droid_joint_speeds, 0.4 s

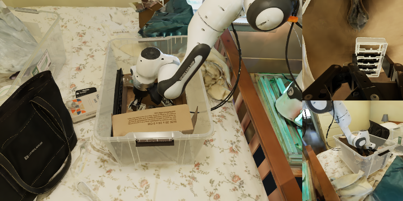R joints -4 52 -1 -101 -9 163 24, 689 -55 15, 19 -7 -98, 33 94 0, 45. Camera 601 669 908, 2 -65 -76, -100 -3 0

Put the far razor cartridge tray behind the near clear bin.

[-0.02, -0.40, 0.03, -0.19, 0.02, -0.20, -0.03, 0.94]
